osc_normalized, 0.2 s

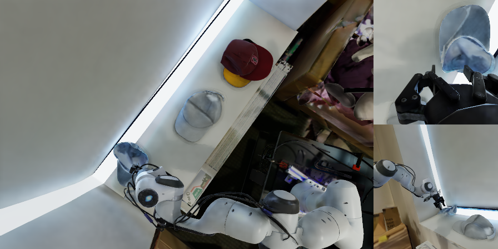R 801 101 111, 24 -15 -96, 97 -3 24, 65. Camera 643 -69 1347, 3 -7 -100, -95 -31 0

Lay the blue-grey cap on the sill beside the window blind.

[0.003, 0.005, -0.089, -0.006, -0.015, -0.014, -0.49]
